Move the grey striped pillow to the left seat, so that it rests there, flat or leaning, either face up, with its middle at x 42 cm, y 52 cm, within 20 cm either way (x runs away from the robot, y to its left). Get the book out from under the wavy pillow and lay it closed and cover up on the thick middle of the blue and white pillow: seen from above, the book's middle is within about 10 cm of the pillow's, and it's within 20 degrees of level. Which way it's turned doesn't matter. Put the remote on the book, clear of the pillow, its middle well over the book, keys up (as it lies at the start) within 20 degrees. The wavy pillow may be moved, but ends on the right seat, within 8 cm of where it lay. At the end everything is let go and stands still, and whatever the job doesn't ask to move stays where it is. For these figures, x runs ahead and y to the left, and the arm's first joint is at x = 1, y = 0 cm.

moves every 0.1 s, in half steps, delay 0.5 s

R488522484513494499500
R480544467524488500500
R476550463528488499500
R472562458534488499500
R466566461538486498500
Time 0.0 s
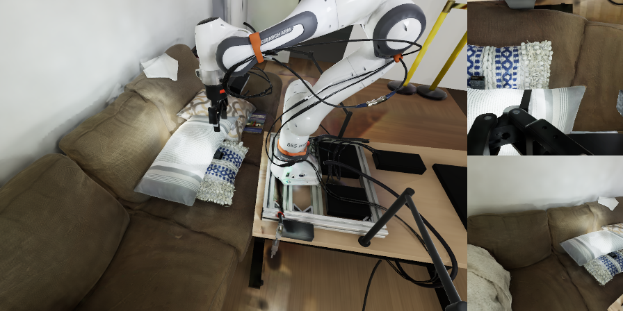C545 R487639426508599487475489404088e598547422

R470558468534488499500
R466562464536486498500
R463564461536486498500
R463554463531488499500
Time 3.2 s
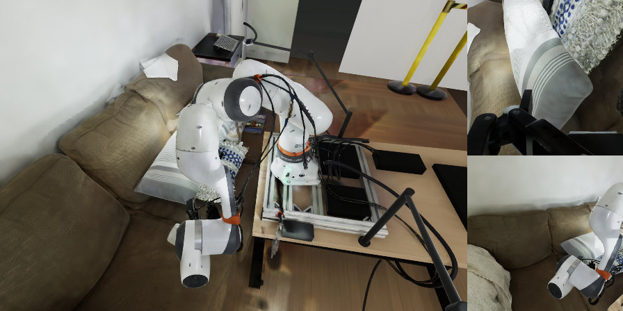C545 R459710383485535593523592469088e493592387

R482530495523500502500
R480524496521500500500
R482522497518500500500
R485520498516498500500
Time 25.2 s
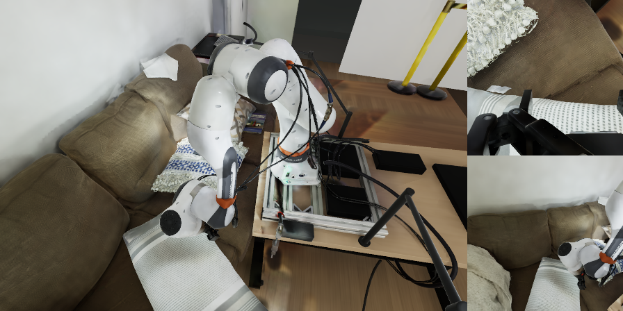C545 R470723382530587540552520417088e504567394

R496466753488564532500e513466597
R518462745494560532500e520466589
R538460729501554531500e526468581
R554458705504548529500e528468571
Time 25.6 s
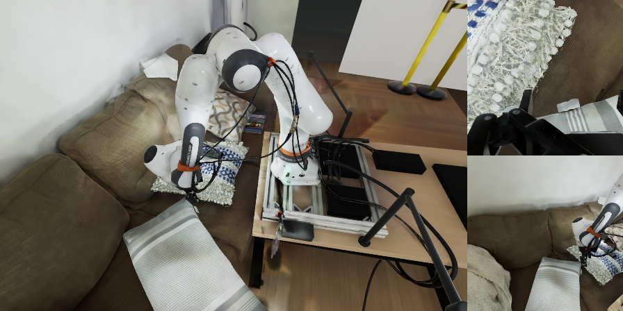C545 R456723420535593510514505401088e499565410

R562460674507542523500e530470562
R564464640507534520500e529472549
R557468602506526516500e527474537
R544476562505518512500e524478524
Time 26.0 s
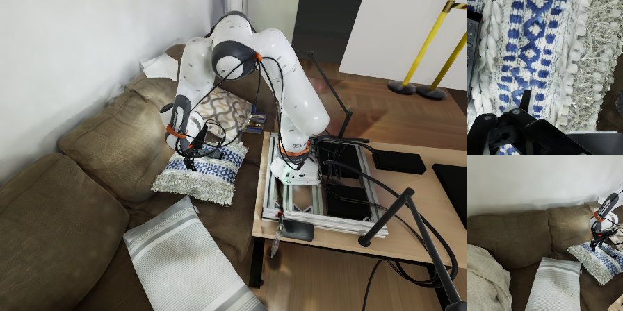C545 R454720461521598497481500402088e498563424

R531482526502510506500e520480514
R520488504501506504500
R516490494
R515490492
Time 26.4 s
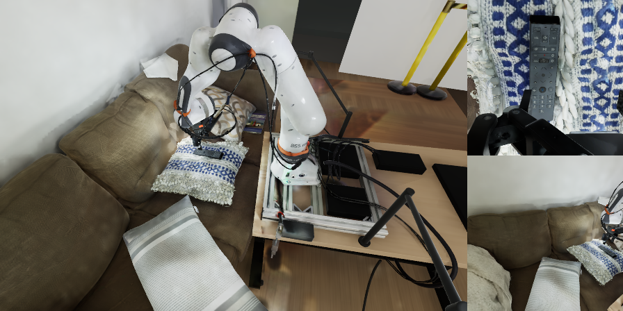C545 R461715488510600498463501407088e499561432

R515490492
R515490492
R512492492
R508492493
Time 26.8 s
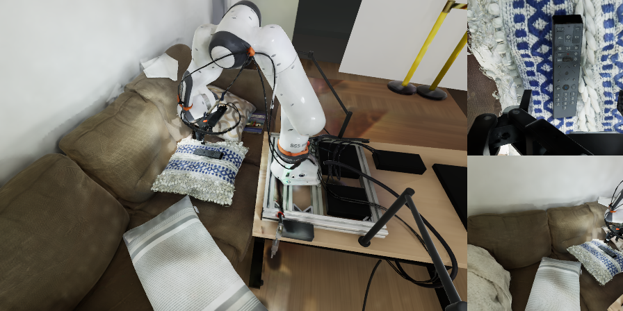C545 R463714492508600499460502408088e500560434

R503496495
hold
hold
R498504504
R498504504
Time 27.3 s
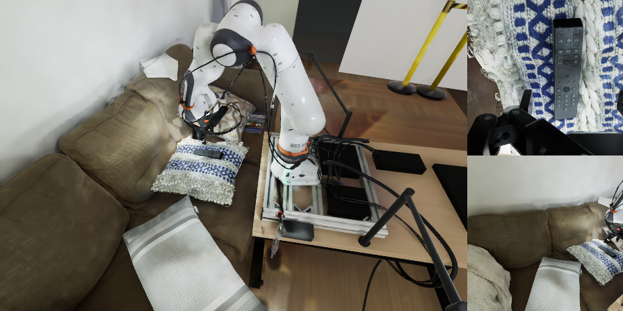C545 R465713491507600499459502409088e502559434

R498502504
R498502504
R497502503
R497502503
